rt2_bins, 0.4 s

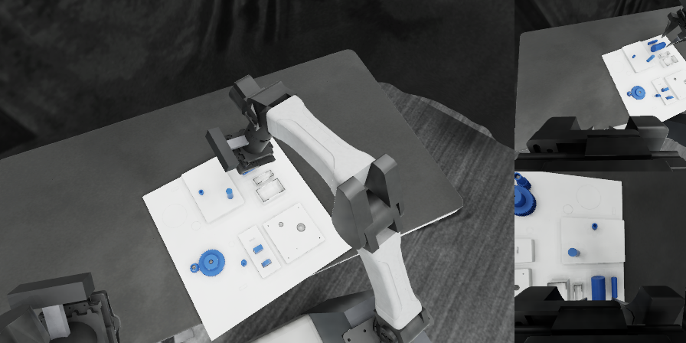R 481 -149 61, 9 35 -93, 99 8 13, 48. L 239 236 175, 55 -15 -82, -26 -97 0, 30. Camera 147 0 762, 38 -18 -91, -43 -90 0

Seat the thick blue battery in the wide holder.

0 128 129 120 128 128 128 90 128 128 127 128 129 129 146
